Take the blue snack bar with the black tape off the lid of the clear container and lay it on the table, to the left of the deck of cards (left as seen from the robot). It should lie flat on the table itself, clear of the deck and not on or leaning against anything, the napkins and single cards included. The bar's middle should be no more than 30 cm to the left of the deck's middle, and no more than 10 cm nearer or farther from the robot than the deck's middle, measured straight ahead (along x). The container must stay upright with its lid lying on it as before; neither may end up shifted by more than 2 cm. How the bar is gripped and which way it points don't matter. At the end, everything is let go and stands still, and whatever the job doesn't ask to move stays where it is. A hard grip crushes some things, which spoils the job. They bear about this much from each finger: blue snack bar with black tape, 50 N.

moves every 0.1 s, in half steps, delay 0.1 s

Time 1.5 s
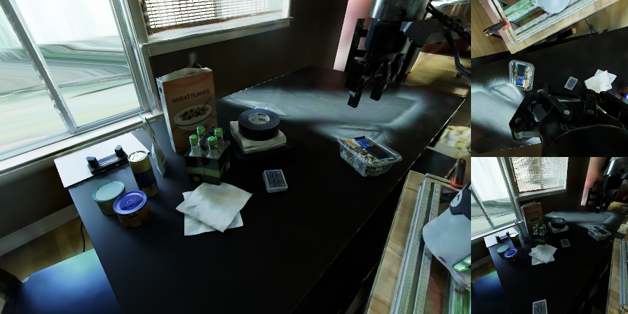C537 R578561382496600502411497454075e640454284

R572558557499512496496
R572560557499512496500
R572560557499512496500
R571564555497512497500
R569564555497512497500
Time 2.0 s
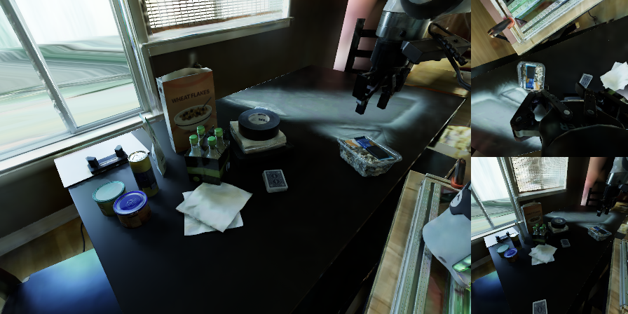C537 R590571392497600502407498464070e632449294

R568566558497512497500
R566568558499510496500
R566572556498510494500
R565576555496508495500
R562580551496506495500
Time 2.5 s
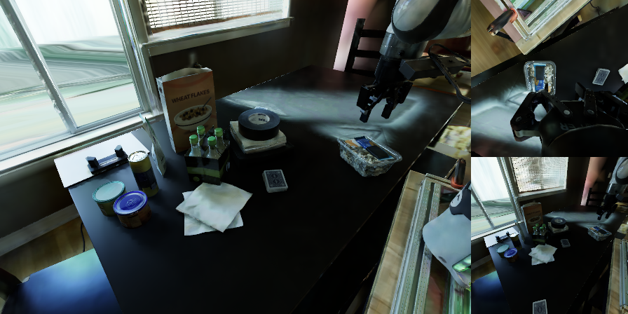C537 R602584402498600501403498474070e624445312

R557578547497504497500
R549572540
R538562533498502499500
R528552527
R521542523
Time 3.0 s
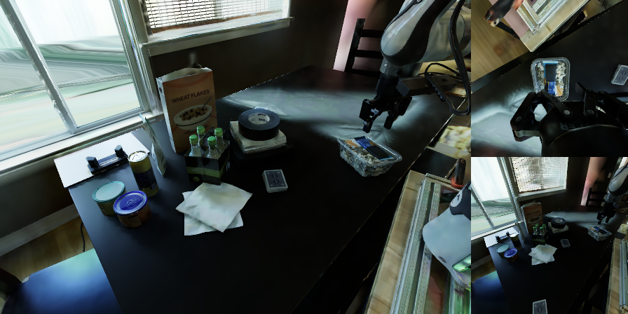C537 R610596408500600500403500477070e617445329

R516534519
R513526515
R510522512
R509518510
R508518508
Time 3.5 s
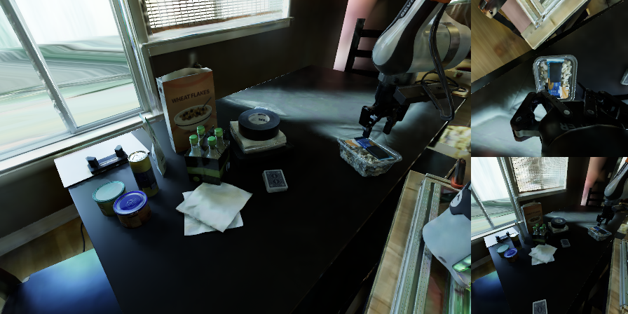C537 R612601410500600500403500477070e613447338

R508518508
R506514507
R504508505
R501504504
hold
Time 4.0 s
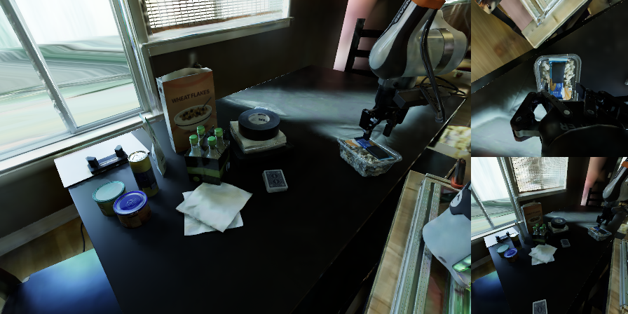C537 R614604411500600500403500477070e612448341

hold
hold
hold
hold
hold
